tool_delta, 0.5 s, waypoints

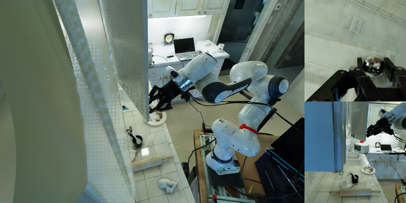R -13 492 472, -76 61 -25, 49 27 -83, 35. Camera 1012, 0 69 72, 100 0 0

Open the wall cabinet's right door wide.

R594466400462484471465
